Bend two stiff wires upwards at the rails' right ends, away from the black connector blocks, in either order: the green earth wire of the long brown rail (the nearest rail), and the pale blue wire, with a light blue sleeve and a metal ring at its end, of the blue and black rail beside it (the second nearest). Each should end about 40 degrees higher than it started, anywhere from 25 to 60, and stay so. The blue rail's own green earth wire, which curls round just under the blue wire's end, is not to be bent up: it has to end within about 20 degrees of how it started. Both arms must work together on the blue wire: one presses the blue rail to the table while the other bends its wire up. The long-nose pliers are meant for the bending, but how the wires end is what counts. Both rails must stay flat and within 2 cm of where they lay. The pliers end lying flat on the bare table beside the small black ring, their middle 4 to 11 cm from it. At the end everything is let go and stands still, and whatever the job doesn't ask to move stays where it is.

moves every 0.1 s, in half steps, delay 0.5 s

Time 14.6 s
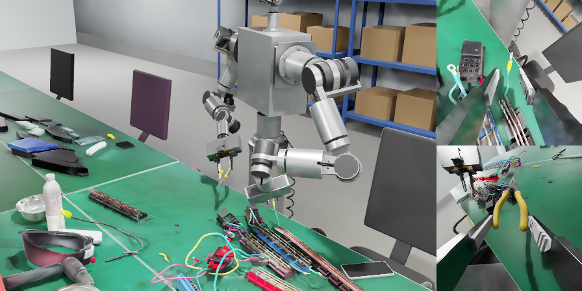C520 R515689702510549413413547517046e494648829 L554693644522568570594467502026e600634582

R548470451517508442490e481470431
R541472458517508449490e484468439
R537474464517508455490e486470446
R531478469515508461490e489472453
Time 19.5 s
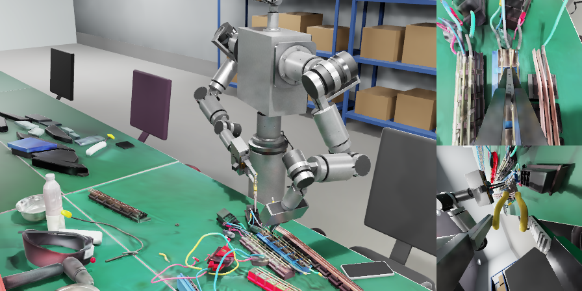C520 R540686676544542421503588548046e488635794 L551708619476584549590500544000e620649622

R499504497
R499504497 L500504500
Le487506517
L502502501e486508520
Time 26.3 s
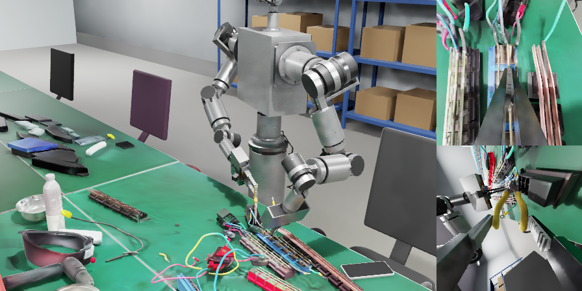C520 R540692667544542421503588548046e494631783 L552710619476584549590499545000e616651627

R504482495
R505484493
R503484492
R505486493
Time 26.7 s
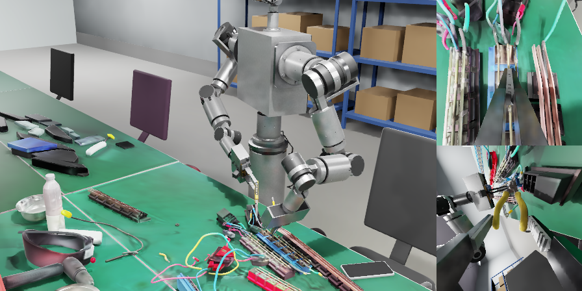C520 R541689667545542421503588548046e493630783 L552710619476584549590499545000e616651627

R505488493
R504492495
hold
hold
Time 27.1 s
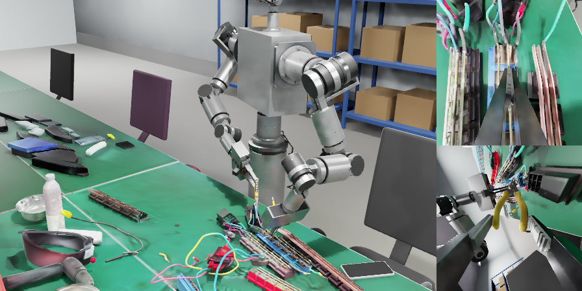C520 R541686666544542421503588548046e492629782 L552710619476584549590499545000e616651627

hold
hold
R494500511 L500498496
R488500521 L501494492
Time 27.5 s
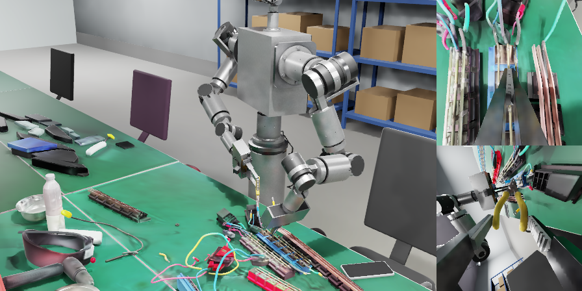C520 R541684665544542421503588548046e492629782 L552710619476584549590499545000e616651626

R487502517 L500494494
R488494515 L499488491
R488484515 L497484486
R486480516 L498482482
R489486513 L499488487
R493486506 L499486487e490500492
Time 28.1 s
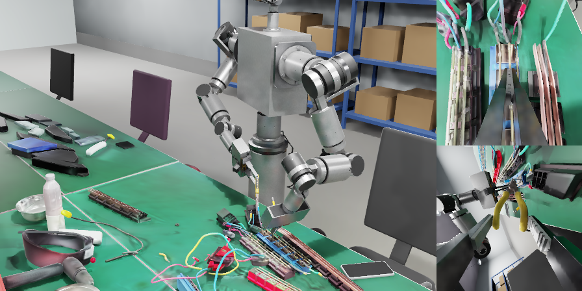C520 R540684667544542421503588548046e489629785 L552710618476584549589500545000e616651625

R496480505 L499482485
R496476505 L498480482
R496476505 L498480482
R496474505 L497478480
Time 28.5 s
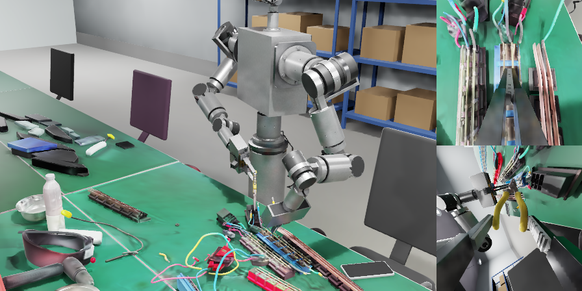C520 R538680670545542421503588548046e485629788 L552707615476584549589500545000e615651623

R496474505 L497478480
R497474503 L498480482e511488466
R497478503 L499486487e516486468
R497490501 L500494494
